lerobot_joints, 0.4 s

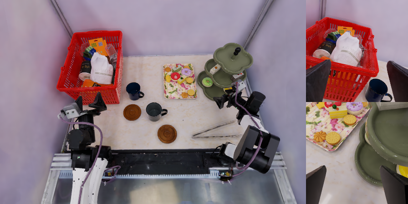R joints -28 69 24 23 -56 -20, 326 -324 143, 84 49 -22, 51 -86 2, 83. L joints -5 5 27 -3 -14 -10, 206 323 345, 94 15 31, 7 -97 25, 86. Camera -170 27 954, 49 3 -87, 0 -100 -4
{"right_j1.pos": -28.2, "right_j2.pos": 68.9, "right_j3.pos": 24.5, "right_j4.pos": 22.7, "right_j5.pos": -56.1, "right_j6.pos": -20.3, "right_grip.pos": 96, "left_j1.pos": -5.5, "left_j2.pos": 4.6, "left_j3.pos": 27.3, "left_j4.pos": -2.8, "left_j5.pos": -13.7, "left_j6.pos": -10.3, "left_grip.pos": 100}

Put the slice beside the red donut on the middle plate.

{"right_j1.pos": 5.6, "right_j2.pos": 82.9, "right_j3.pos": 31.0, "right_j4.pos": 33.0, "right_j5.pos": -15.9, "right_j6.pos": -5.6, "right_grip.pos": 97, "left_j1.pos": -5.5, "left_j2.pos": 4.6, "left_j3.pos": 27.3, "left_j4.pos": -2.8, "left_j5.pos": -13.7, "left_j6.pos": -10.3, "left_grip.pos": 100}
